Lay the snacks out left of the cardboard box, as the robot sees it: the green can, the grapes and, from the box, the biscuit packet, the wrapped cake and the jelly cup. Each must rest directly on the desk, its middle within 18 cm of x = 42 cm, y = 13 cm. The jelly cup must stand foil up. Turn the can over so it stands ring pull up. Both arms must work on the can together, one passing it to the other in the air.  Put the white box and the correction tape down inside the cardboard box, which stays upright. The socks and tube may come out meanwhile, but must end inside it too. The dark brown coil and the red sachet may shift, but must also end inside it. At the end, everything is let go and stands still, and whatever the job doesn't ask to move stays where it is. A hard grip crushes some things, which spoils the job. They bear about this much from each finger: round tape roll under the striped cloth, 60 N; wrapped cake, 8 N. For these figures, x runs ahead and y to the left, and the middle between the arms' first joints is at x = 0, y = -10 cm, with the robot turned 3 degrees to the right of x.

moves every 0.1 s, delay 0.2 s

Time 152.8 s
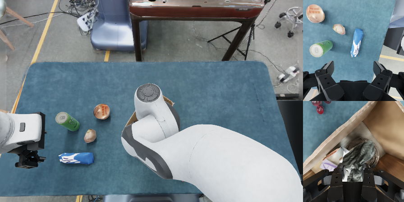C567 R498699303498600497406497467029e546562227 L415646273499600501520501402077e411564154

R503502504504498498490
R503502504504498498519
R503502503503498498519
R503502502503498499519
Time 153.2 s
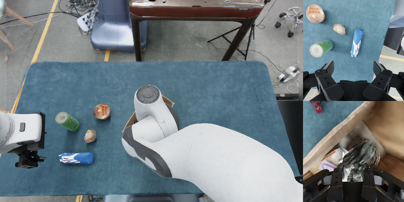C567 R498700303499600497406498467029e546562228 L415646273499600501520501402077e411564154

R502502500502498499513
R502502499
R501501499
hold
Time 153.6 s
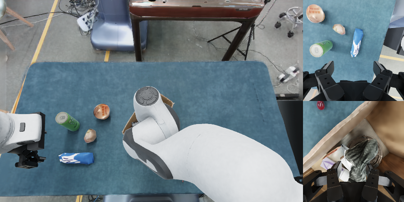C567 R499700304500600500406500465048e546562228 L415646273499600501520501402077e411564154

hold
hold
hold
hold
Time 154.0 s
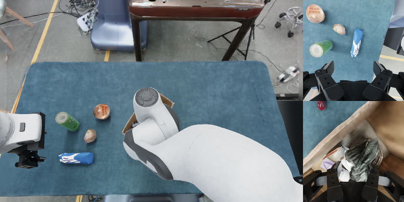C567 R499701304500600500406500465048e546562228 L415646273499600501520501402077e411564154

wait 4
R500482500
R500465500
R500444500
R500427498
R502418492498500501537
R503417487497499502537
R522441466496496502536
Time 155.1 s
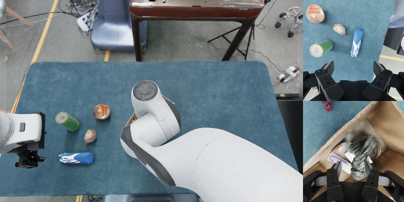C567 R500688306502600502406503466048e547559221 L415646273499600501520501402077e411564154

R538467447495493503524
R555488431494491502512
R566499420494491502500
R570503416495491502500
